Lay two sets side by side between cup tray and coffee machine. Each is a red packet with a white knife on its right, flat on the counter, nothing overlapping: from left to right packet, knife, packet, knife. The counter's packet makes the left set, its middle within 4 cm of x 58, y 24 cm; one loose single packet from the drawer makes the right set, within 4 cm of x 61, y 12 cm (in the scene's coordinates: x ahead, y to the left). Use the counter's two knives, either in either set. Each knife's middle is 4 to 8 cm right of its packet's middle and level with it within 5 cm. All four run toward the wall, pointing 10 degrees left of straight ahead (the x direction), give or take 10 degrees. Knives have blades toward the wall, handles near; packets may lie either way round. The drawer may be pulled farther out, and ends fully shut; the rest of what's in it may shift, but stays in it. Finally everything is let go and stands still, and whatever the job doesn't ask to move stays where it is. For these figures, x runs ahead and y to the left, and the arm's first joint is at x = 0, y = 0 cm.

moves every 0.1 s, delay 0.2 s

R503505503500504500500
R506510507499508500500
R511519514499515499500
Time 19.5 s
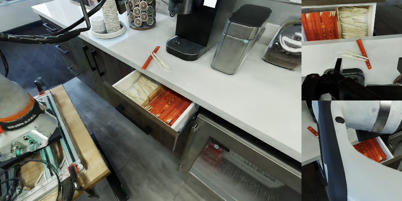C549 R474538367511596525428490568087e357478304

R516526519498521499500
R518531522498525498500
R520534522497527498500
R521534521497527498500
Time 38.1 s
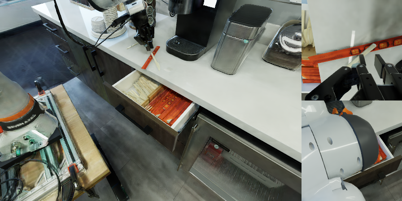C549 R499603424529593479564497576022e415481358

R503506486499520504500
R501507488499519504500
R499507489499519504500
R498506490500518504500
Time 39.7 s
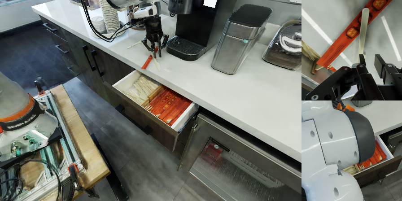C549 R507606413513594468595497530022e421486362

R493502500500501504500
R496502501
R498501500
hold
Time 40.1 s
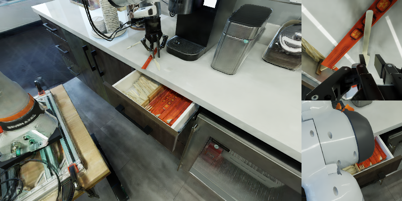C549 R505607413510594467596499527022e421486362

hold
hold
hold
R500502499
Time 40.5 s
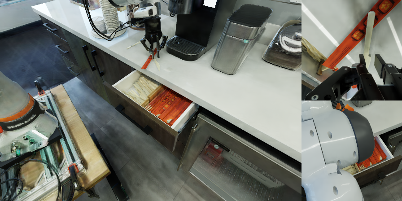C549 R505607413509594467596501528022e422486362

R501505499
R501508499
R501511499
R501509499
R502509500
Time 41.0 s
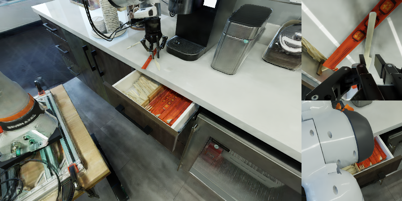C549 R504608413509594467596501528022e422487363

R503509501
R503508501
R504507502
R504507502
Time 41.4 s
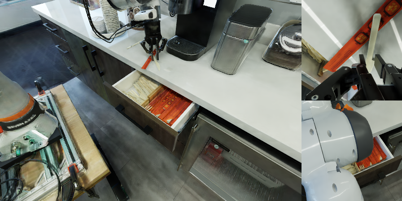C549 R504610412508594466596503528022e423488363

R505506502
R505505502
R504504502
R504503503
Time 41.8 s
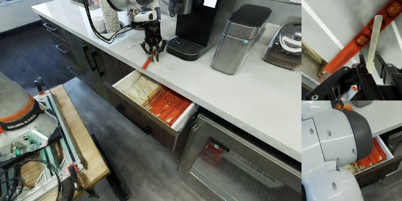C549 R504611412507594466596503528022e423488364

R504503503
R503502501
R502502500
hold
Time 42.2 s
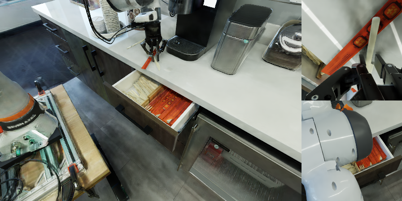C549 R505612413508594467596502529022e423488364

hold
hold
R499500498
R499500498
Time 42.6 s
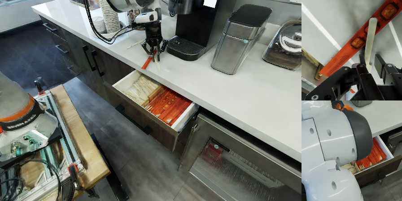C549 R505612413509594468596501528022e423488364

R499500498
R499500498
R498500498
R498500499
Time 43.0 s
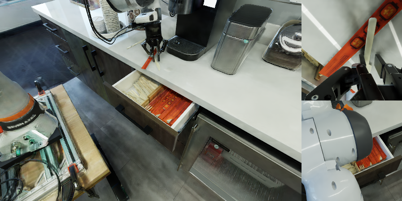C549 R505612413509594467596500528022e423488364

R498500499499500500478
R498500499499500500478
R498499499500500500481
R497499500500500500490
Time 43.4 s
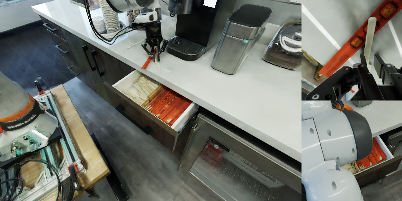C549 R506612413510594467596500528009e423488364

R497489500500500500491
R497478500500500500491
R498462500
R498447500
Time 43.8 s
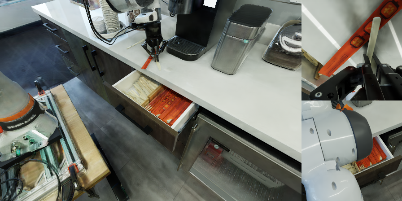C549 R505611413510594467596499528009e422487363

R497454500
R496467501
R496482502500499503491
R496492502500499504491
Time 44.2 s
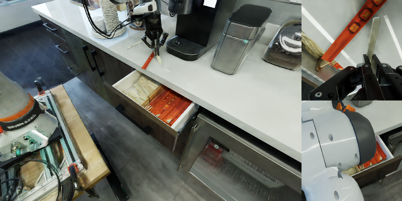C549 R506600413512594467596497527009e420485361

R496496502500499504491
R496496502500499504491
R498495503500499503491
R500494503
